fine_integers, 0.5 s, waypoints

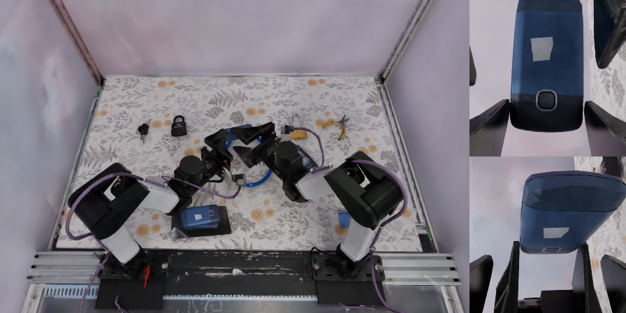R 346 7 160, 78 62 -10, -7 -6 -100, 85. L 347 50 153, 76 -64 -11, -8 7 -99, 57. Camera -176 -5 950, 50 2 -86, 1 -100 -2
34593,667,15953,-15404,7477,-6804,8452,34729,4970,15265,-8392,18120,-16170,5735

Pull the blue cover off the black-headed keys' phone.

35311,1177,17914,-14651,7223,-7126,8434,34924,5024,17516,-8200,17162,-16759,1667
